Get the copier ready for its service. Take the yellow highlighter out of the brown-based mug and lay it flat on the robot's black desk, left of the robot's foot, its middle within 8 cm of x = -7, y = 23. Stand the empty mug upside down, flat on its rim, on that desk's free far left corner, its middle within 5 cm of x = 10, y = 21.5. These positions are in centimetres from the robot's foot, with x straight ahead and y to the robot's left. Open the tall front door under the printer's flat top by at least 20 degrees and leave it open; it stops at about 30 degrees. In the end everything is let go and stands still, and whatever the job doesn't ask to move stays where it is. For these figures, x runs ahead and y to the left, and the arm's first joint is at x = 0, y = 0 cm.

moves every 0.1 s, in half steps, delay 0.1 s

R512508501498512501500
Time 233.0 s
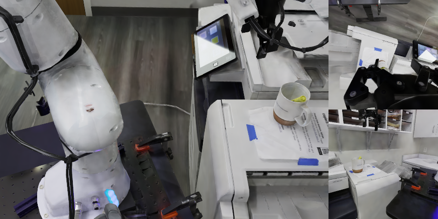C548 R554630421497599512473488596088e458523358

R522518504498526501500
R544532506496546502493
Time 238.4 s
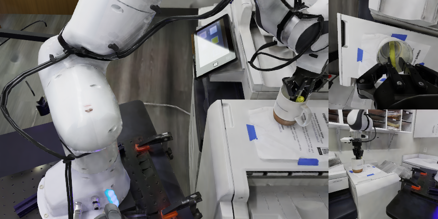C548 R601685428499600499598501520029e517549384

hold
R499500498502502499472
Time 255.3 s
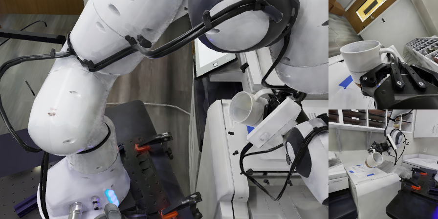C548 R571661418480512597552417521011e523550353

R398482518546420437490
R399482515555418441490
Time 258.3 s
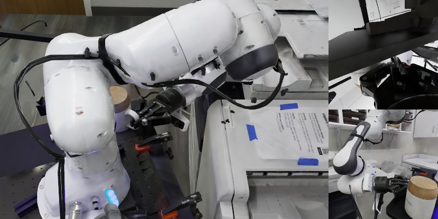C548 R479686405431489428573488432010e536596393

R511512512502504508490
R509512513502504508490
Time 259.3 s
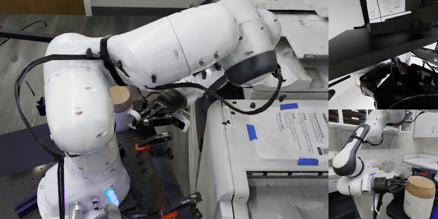C548 R480687406431487428573491432011e537598392

R501506506
R501506506
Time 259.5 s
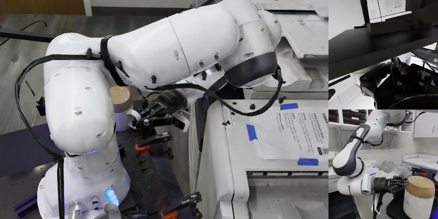C548 R480687406431487429572492432011e537599392

R501506506
R501506506
R501506506500502500521
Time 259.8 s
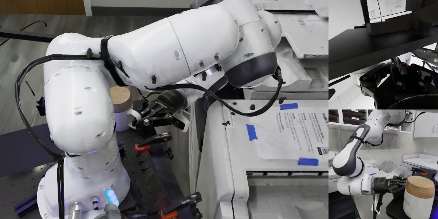C548 R480687406431487429572492432010e537599392

R501506506500502500521
R501506506500502500520
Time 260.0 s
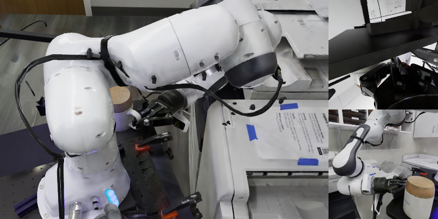C548 R480687406431487429572491431015e537599392

R497500504499502503511
R507490514
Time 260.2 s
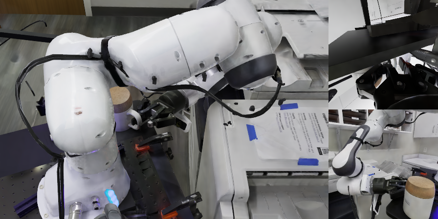C548 R481688407430488429572491431030e537600392

R520484525
R548450552507508487500
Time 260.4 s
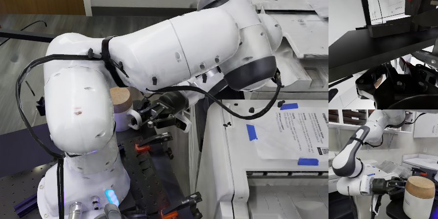C548 R481689408430488430571491430031e537601392

R570418572512518471500
R586390577513532452500
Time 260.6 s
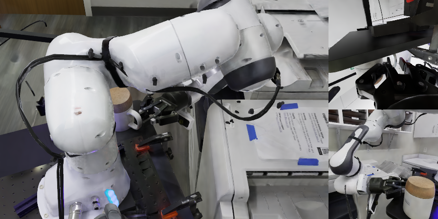C548 R484688412428491431570490429031e537599391

R595374572514542436500
R590400550505552427500
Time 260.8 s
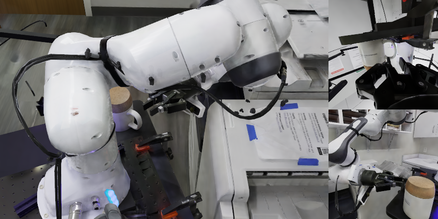C548 R490682419422501437562485423031e538592388

R576430528494556424500
R558470508480560429506
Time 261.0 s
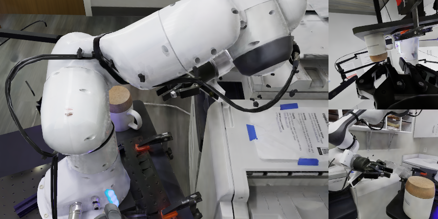C548 R500675426416518449546477415031e537580381

R546496501474564434506e437358441
R542514498472566438507
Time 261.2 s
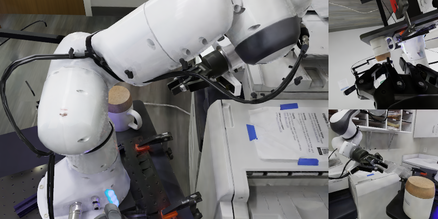C548 R507673428413532462527466410035e534569376

R543520495470568439500
R547518495467568438500
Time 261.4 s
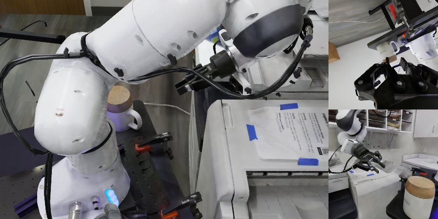C548 R511675430413543476505458409039e531563372

R549516494467568438500
R552512495468566435505
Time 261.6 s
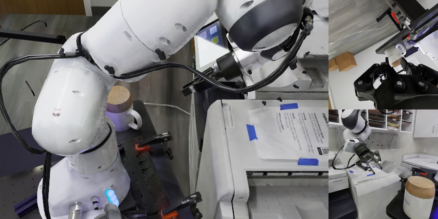C548 R516678431417554488481452414040e528557369

R553512492467566434505
R553512490465568435506
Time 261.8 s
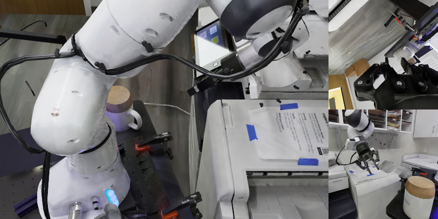C548 R522681433424565498459450423043e523551368

R554512487465568435500
R555520484467568434500
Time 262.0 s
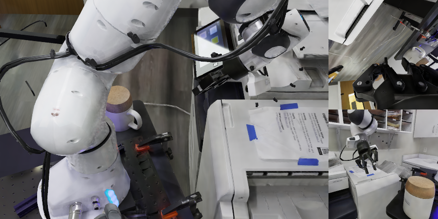C548 R527683435436576505439453436046e518546368

R555526484467566434500
R551540482468566431500
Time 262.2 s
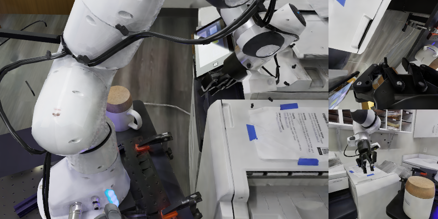C548 R533686436450586509422459452047e513542370

R552550479468564431500
R544554477471554436500
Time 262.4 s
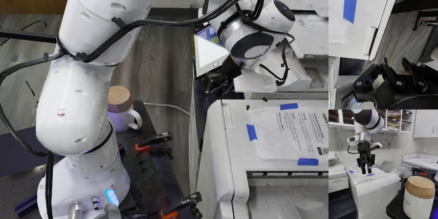C548 R538690437466594509409470471047e510540373

R536552479477546444500
R525538482485534458500
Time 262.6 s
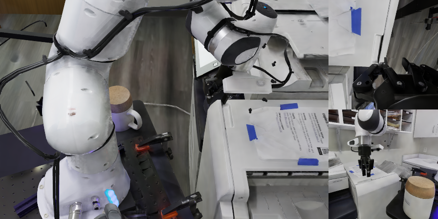C548 R542696436483598505402484486047e508540378

R518528488490526469500
R513514491494516480500
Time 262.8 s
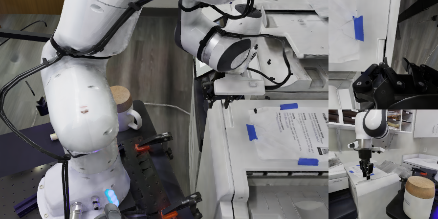C548 R543700435493600502400493495047e507541384

R510502490498508488500
R507494492501502493500
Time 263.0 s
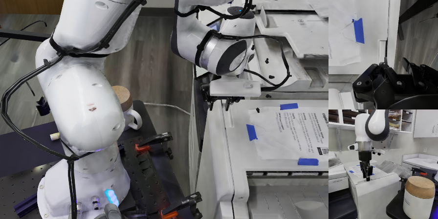C548 R544702435497600500400497500047e506542387

R506490490
R504490491
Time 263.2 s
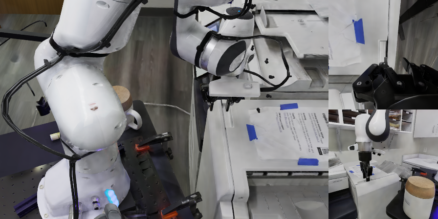C548 R544702435498600500400498500047e506542387

R502490492
R500490491
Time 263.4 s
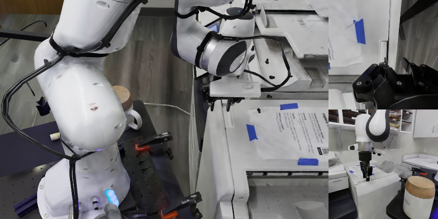C548 R545702435499600500400499501047e506542387

R496490493
R495490496
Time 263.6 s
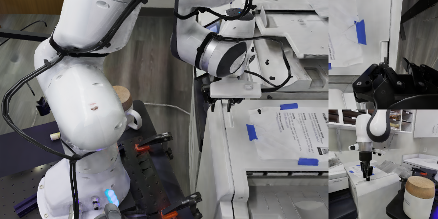C548 R545702434499600501400499500047e506542387

R496490497
R499490498
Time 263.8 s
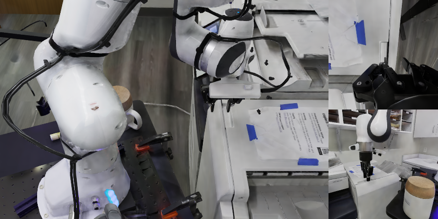C548 R545702434500600501400500500047e506542387

R499494498
hold
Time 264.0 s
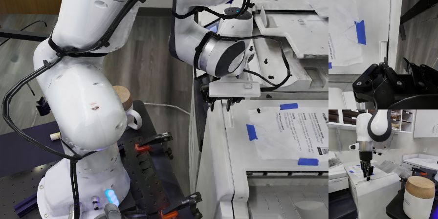C548 R545701434500600501400500500047e505541387

hold
hold
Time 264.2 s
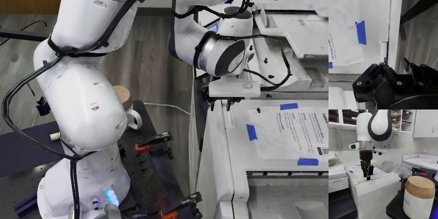C548 R545700434500600501400500500047e505541387

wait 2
R502516499
R502532499
R503546501
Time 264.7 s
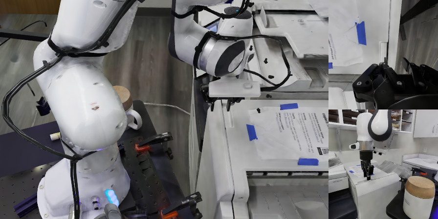C548 R545701433501600501400501500047e505541387

R502558504
R502560508
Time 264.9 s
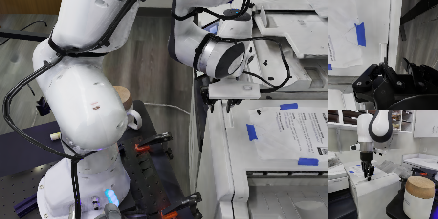C548 R545702433501600500400501500047e505542388

R506556511
R509548513
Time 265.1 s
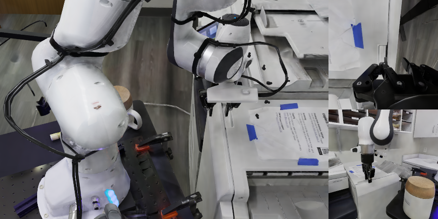C548 R544706432500600500400500500047e507544389

R512540514
R507530512
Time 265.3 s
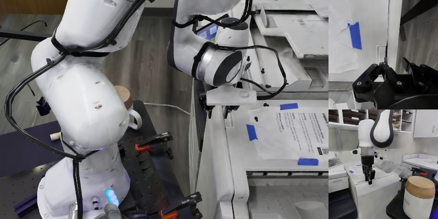C548 R544708432500600500400500500047e508545391

R499524512500496500500
R483518511500490500500
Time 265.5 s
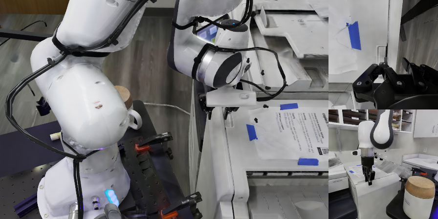C548 R543709432500600500400500500047e509546392

R469516510500486500500
R446516504502480499500
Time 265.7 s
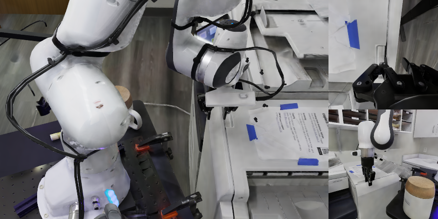C548 R542709433500600500400500497047e508546392

R428514497502474499500
R414512491501470502500
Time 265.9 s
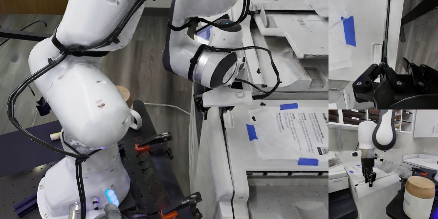C548 R539710433501600500400501492047e507546394

R408506485501468502500
R409502478500468500500
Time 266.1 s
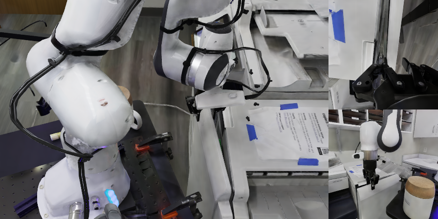C548 R532711433500600500401500485047e506546395

R413496472500466500500
R417494467500466500500
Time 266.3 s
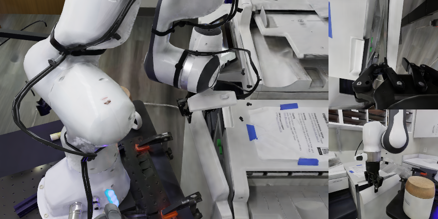C548 R525712431500600500402500478047e504546397

R420492465502466499500
R434492465502470499500
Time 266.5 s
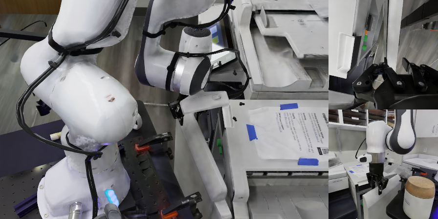C548 R519712430500600500405500470047e501545399

R442492467502474499500
R457494475500478500500
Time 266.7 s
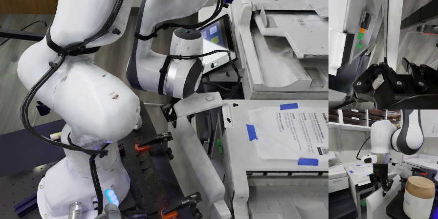C548 R513712427500600500407500464047e498544401

R471494479500482500500
R486488487502488499500
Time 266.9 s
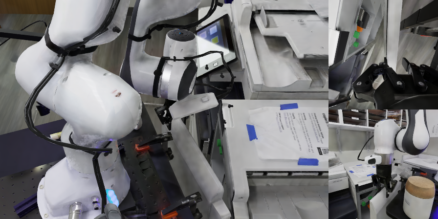C548 R510712425500600500409500460047e496544402

R495484491502492499500
R503470496502494499500
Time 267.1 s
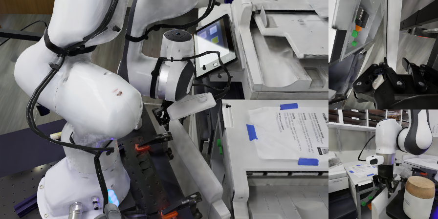C548 R508712425500600500409500458047e495543402

R506460499
R511430499500496500505
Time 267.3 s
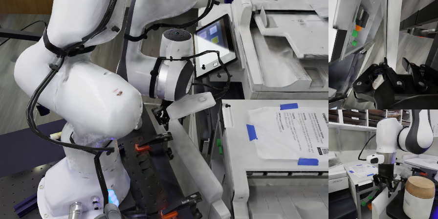C548 R508710425500600500410500457047e494542401

R513402495500496500505
R533368494500496500521
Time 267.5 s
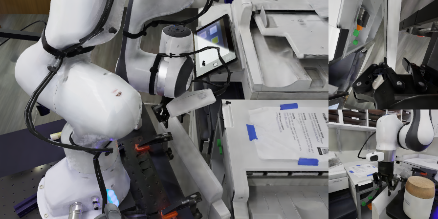C548 R508707426500600500410500457050e493539397

R554344487499496498518e372404344
R564348480498496496528e345420374
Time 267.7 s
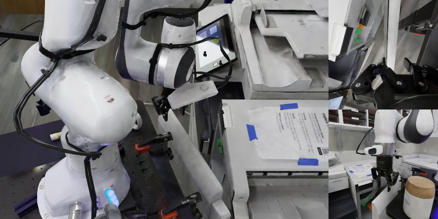C548 R509699427499600501410500457059e490534388

R561356479498496496519e335438402
R543384484499494498516
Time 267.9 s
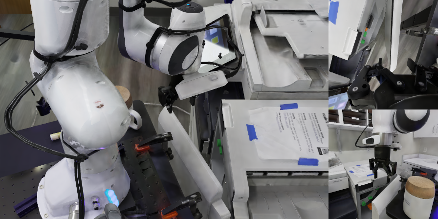C548 R515690427499600501409500458077e482528379

R531416481498494496507
R517454484497496499505
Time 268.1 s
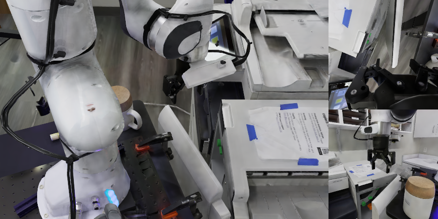C548 R518680426500600501409501458086e472525373

R505480488
R501494493
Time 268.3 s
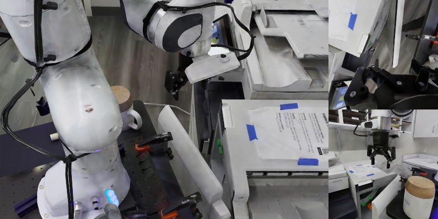C548 R520677425502600501410502457089e467524371

R500498496
hold
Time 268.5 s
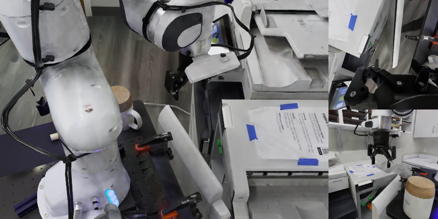C548 R519677425502600500410502457089e467524371

hold
hold
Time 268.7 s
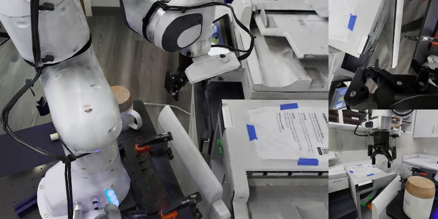C548 R519677424501600500410501457089e466524371

R502496504
R503496505
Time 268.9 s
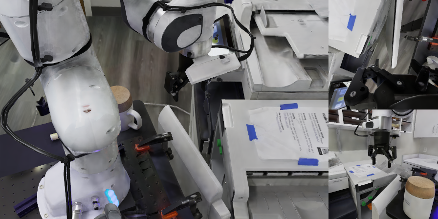C548 R519677424500600500410500456089e466524371

R503496505
R503498505
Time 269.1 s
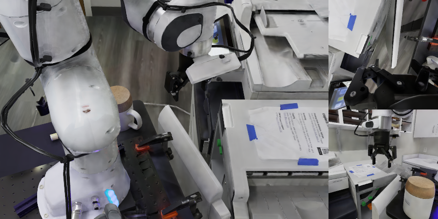C548 R519677424500600500410500456089e466524371

hold
hold
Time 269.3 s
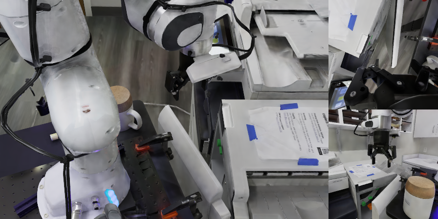C548 R520676424500600500410500456089e466524371

hold
hold
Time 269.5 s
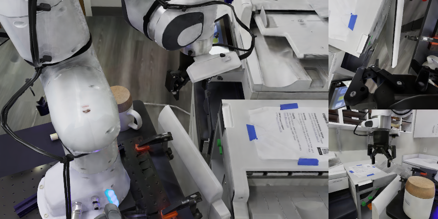C548 R520676424500600500410500456089e466524371

hold
hold
